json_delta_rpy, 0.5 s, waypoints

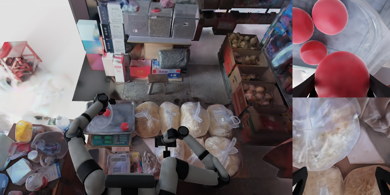R 307 -188 175, 2 -2 -100, -1 100 -2, 89. L 537 273 223, -8 20 -98, -93 -36 0, 55. Camera -122 -46 1345, 57 -1 -82, 1 -100 2

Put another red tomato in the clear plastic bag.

{"left": {"position": {"x": -15.8, "y": 34.2, "z": -50.8}, "rotation": {"roll": 1.2, "pitch": 0.4, "yaw": 2.6}, "grip": 0.58}}
